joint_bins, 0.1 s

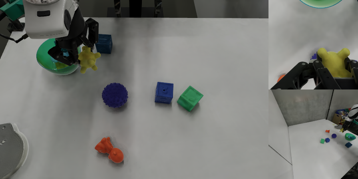R joints -16 37 -1 -104 6 139 -68, 615 -172 168, -1 7 -100, -75 66 5, 38. Camera 911 -43 556, -46 1 -89, 2 100 0

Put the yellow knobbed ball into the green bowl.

124 128 127 127 130 128 125 1
